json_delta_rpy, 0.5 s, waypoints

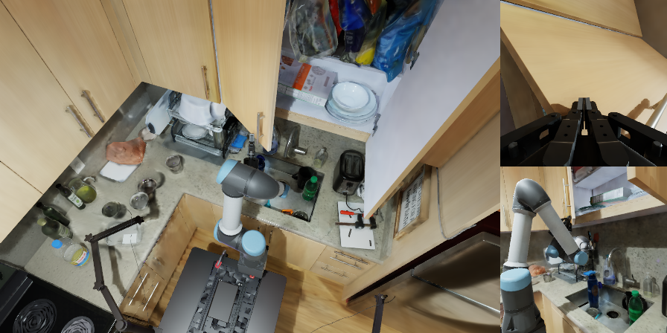R 409 131 762, 64 16 75, -73 -17 66, 1. Camera -444 -110 1876, 52 15 -84, 28 -96 0

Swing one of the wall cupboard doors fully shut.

{"arm": {"position": {"x": 104.7, "y": -70.1, "z": -1.3}, "rotation": {"roll": -1.5, "pitch": 6.3, "yaw": -6.7}, "grip": 0.00}}
